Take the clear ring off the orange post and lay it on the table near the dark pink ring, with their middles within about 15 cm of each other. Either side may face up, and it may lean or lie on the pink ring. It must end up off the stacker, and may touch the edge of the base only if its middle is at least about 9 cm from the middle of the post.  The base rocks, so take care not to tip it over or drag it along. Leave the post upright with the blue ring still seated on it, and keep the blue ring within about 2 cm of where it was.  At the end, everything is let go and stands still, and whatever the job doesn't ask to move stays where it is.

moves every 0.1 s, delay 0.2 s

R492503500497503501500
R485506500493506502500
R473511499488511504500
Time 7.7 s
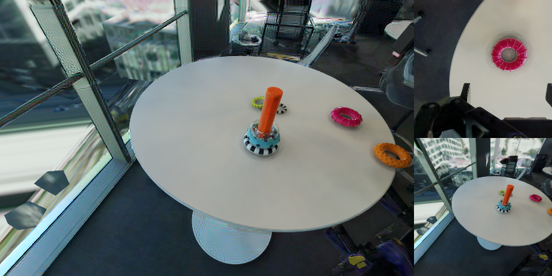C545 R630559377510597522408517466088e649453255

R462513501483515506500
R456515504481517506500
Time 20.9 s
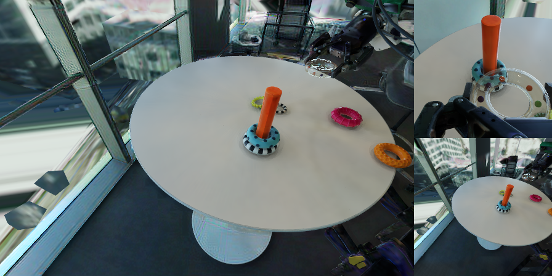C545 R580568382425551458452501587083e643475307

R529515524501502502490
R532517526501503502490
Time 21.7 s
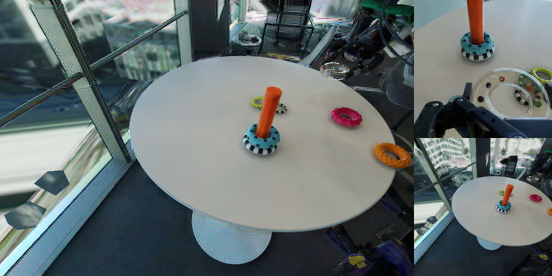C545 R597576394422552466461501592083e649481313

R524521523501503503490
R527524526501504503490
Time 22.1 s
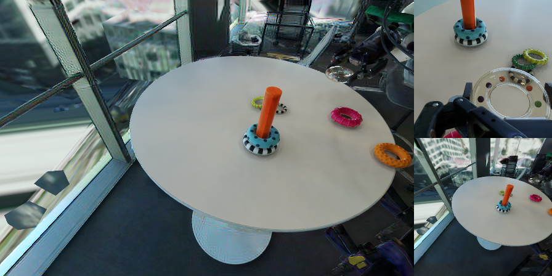C545 R607583400420552470466502594083e653486317

R522526524501504503490
R524531526502504503490
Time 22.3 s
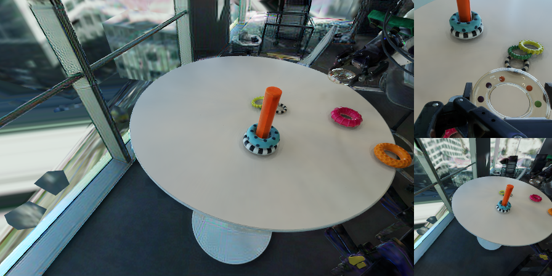C545 R610586403419552472469502595083e654489319

R518526522502503503490
R517530522502502503490
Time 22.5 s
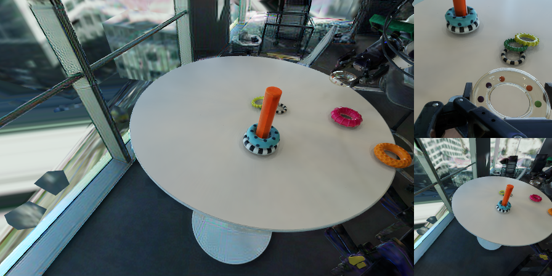C545 R613589405418551474471502596083e656491321

R516535522502502502490
R516538522503501502490
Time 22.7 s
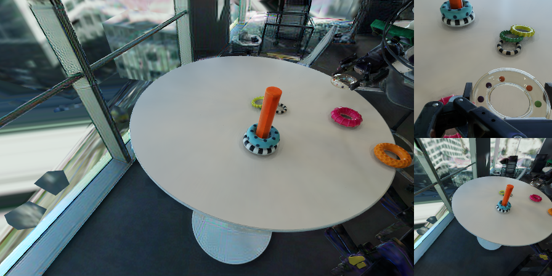C545 R617594407417551476474503596083e658496323

R513533520503501502490
R510532517503500502490
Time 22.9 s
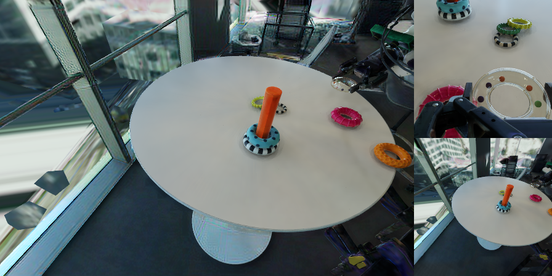C545 R620598409417551477475503597083e659500325

R507529515503500502490
R504526513503499502490
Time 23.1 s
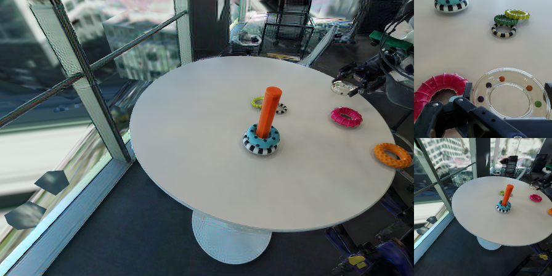C545 R622603411417551478476503597083e660504326

R502523511503499502490
R501520510503499501490
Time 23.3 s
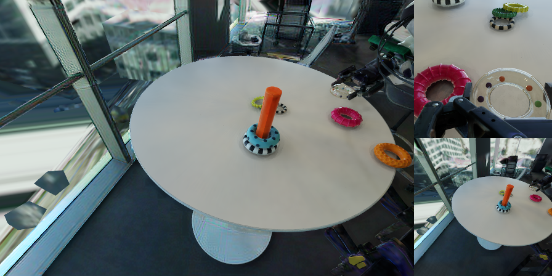C545 R623606412417550478476503597083e661507328

R501517509503499501490
R500515509503499501490
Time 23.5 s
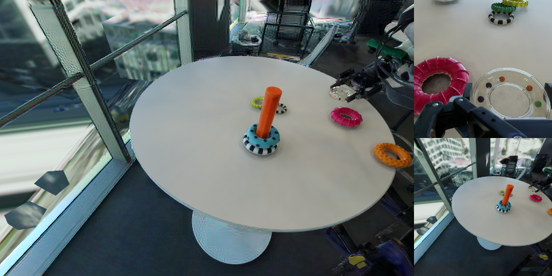C545 R624609413416550478476502597083e661510328

R500514508503499501490
R500515507503499501490
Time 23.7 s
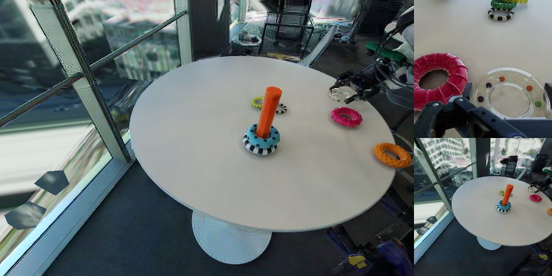C545 R624611413417550478476502597083e661511329

R500515506503499501490
R500513506503499501490
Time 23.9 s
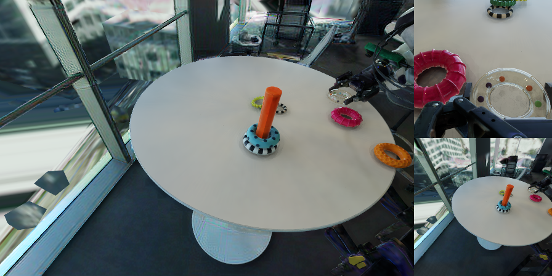C545 R624612413417550478476502597083e662512329

R500510506503499501490
R499508506503499501490
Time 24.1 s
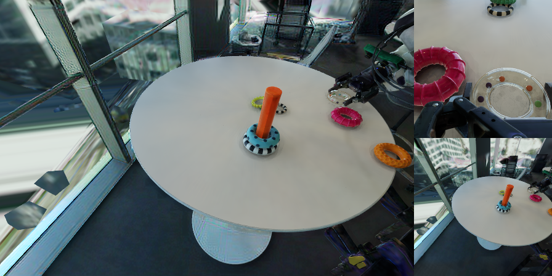C545 R624613413416550478476502597083e662513329

R499506505503499501490
R499505505503499501490
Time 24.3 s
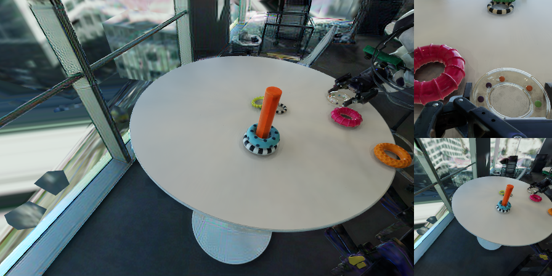C545 R624614414416550478476502597083e662514330

R499505504
R499505504
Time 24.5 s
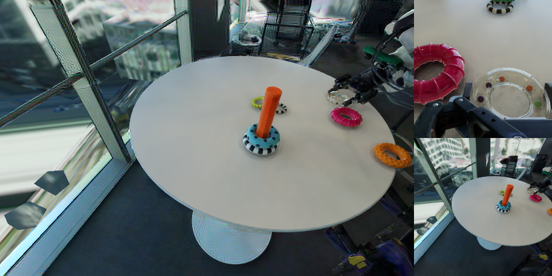C545 R624614414417550478475502597083e662514330

R499505503
R499503501
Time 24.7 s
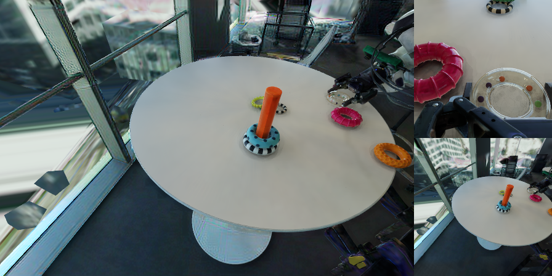C545 R624614414416550478475500597083e662515330

hold
hold
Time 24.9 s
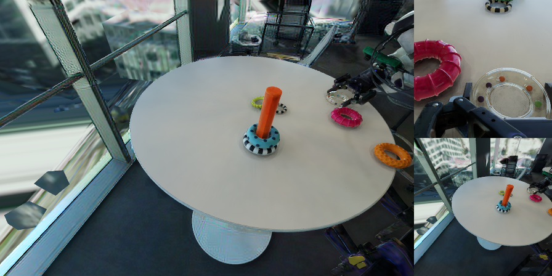C545 R624615415416550479476499597083e662516330

hold
R499501498
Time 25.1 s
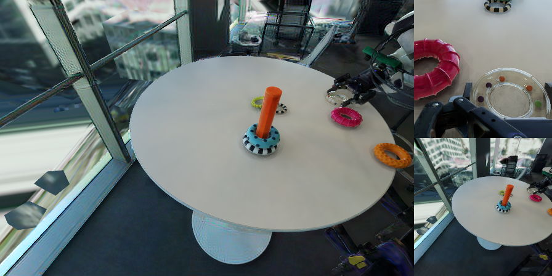C545 R624615415416550479475499597083e662516330

R500501498
R500501498
